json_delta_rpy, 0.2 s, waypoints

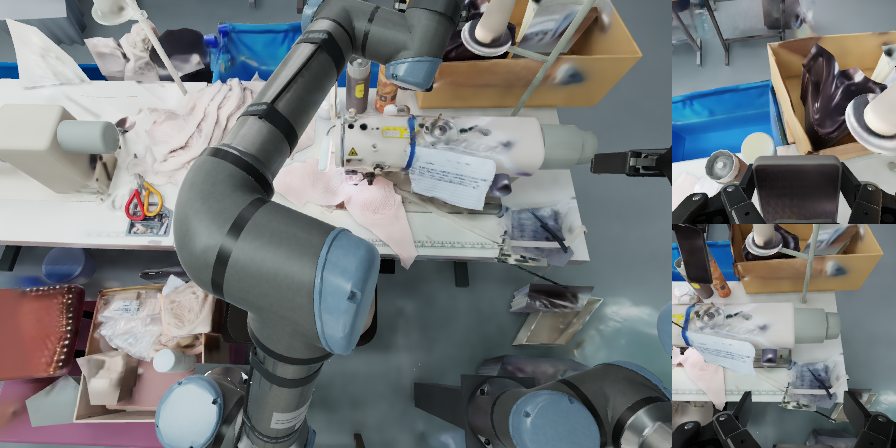R 376 -358 428, 49 0 -87, 1 -100 1, 88. L 767 -103 337, 60 -9 -80, -14 -99 0, 78. Camera 75 52 911, 37 2 -93, 4 -100 -1

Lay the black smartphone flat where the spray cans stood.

{"right": {"position": {"x": 0.1, "y": 0.1, "z": -0.2}}, "left": {"position": {"x": -13.9, "y": 54.5, "z": 20.3}, "rotation": {"roll": -0.5, "pitch": 8.4, "yaw": 8.3}, "grip": 0.43}}
